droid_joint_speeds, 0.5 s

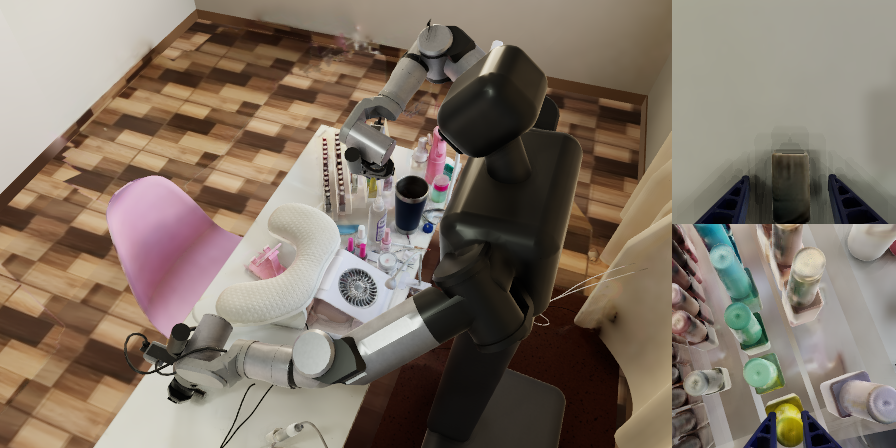R joints -100 -57 98 -112 -79 90 68, 350 -269 158, 9 -53 -84, -98 -18 0, 16. L joints -53 46 -33 -37 63 52 94, 547 412 14, 42 1 -91, 1 -100 0, 45. Camera 12 745 1217, 26 -59 -76, -91 -41 0

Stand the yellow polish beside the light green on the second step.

[0.01, 0.01, 0.01, -0.01, 0.01, -0.01, 0.01, 0.70, 0.00, 0.00, 0.00, 0.01, 0.00, 0.00, 0.00, 1.00]
